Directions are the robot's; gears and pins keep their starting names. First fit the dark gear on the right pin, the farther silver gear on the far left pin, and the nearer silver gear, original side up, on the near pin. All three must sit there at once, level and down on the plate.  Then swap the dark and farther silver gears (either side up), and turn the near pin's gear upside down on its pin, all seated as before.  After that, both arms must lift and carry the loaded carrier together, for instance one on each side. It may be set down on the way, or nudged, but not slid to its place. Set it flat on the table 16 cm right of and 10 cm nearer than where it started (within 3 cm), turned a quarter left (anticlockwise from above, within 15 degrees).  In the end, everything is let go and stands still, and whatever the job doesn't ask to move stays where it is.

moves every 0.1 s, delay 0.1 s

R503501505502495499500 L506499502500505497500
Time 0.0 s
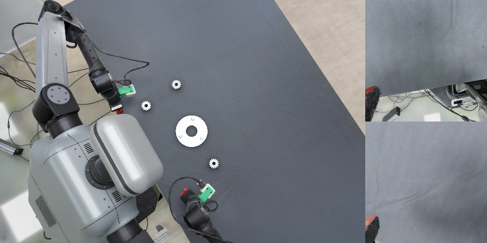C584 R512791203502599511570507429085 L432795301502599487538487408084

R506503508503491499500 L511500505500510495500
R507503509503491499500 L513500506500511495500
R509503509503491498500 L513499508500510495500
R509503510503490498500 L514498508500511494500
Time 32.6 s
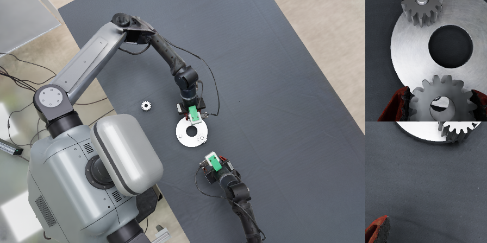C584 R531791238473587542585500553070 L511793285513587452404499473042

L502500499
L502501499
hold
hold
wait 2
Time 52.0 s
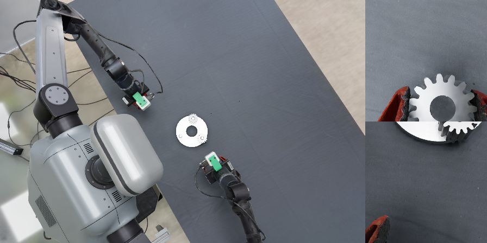C584 R531791238473587542585500553070 L460795300532587462424500435042

L501498500
hold
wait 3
L504500499
L513502494500502500490
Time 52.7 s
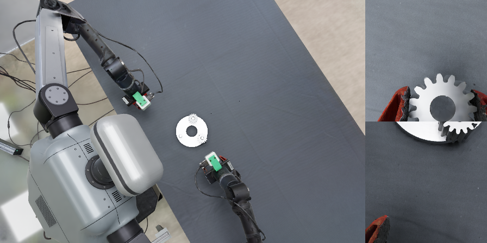C584 R531791238473587542585500553070 L460794300533587462424500435042

L525505486499504500490
L539504475498507499490
L548502466498509499490
L554499458499511499490
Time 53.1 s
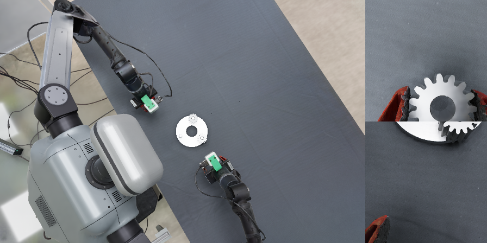C584 R531791238473587542585500553070 L467796297530587461422499437042

L555495451499512498490
L553491447499512498490
L546489447500511499490
L538488451501510499490
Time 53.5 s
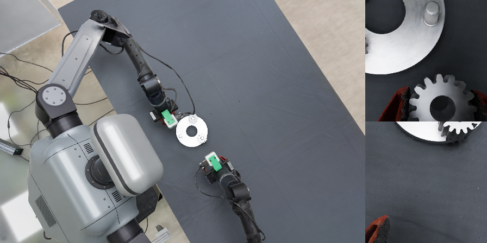C584 R531791238473587542585500553070 L489795280525587457415498448042

L528489459500509498490
L517492472500506499490
L507496487
L503499495
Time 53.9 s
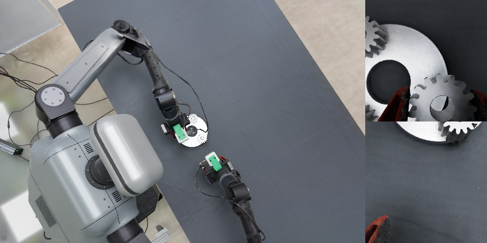C584 R531791238473587542585500553070 L498792268522587455410499456042

L502500499
L501501499
L501500498
L501500498
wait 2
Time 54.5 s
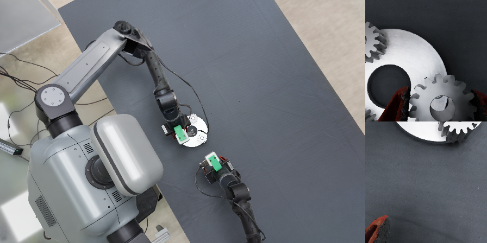C584 R531791238473587542585500553070 L498791267521587455410499456042

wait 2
L500502500
L500504500
L499505499
L499505498499500499490
L499505498
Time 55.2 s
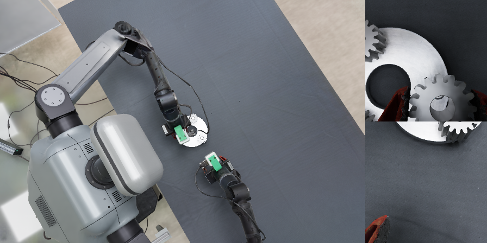C584 R531791238473587542585500553070 L499792267521587455410499456042

L498505499
L499505500
L500505500
L499505500
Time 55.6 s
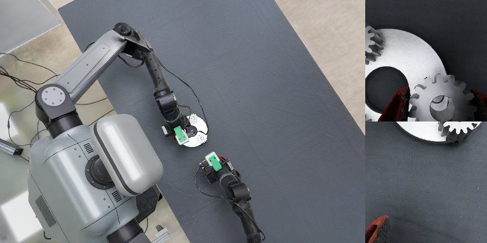C584 R531791238473587542585500553070 L498794266522587455410500456042

L499504499499500500490
L499504499
L499505500
L499505500499500500490
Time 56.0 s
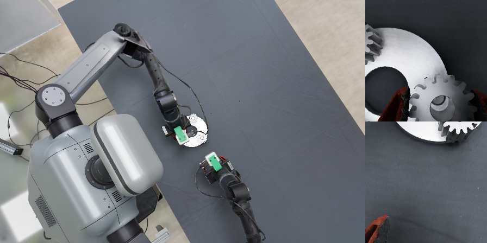C584 R531791238473587542585500553070 L499795266522586455410500456042

L499504500
L499502500
hold
hold
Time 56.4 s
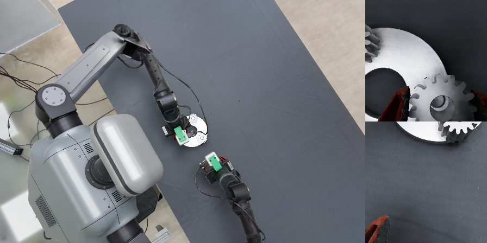C584 R531791238473587542585500553070 L498796266522586454410499456042

hold
L499502501
L499503501
L500504501
L500504501
L500504500
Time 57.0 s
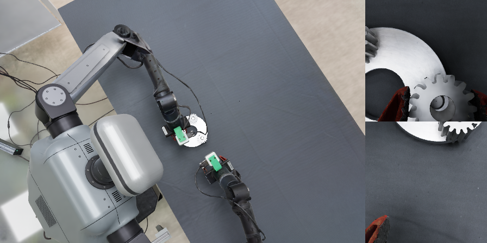C584 R531791238473587542585500553070 L498797265522586453410499457042

L500504499
L501503500
L500503500
L500503500
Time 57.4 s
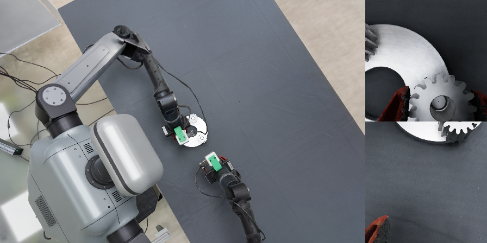C584 R531791238473587542585500553070 L499798266522586454410499456042

L500504500
L500503500
L500502500
hold
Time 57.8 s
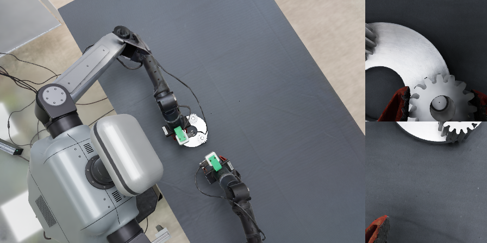C584 R531791238473587542585500553070 L499799266522586454410499456042

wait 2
L500506500
L500512500
L499514499
L499510499
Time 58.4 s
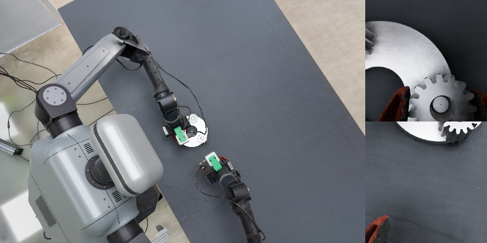C584 R531791238473587542585500553070 L499801266522586454410500457042

L499504498499500500528
L500501499500500500528
L499501500500500500524
L499501500500500500506
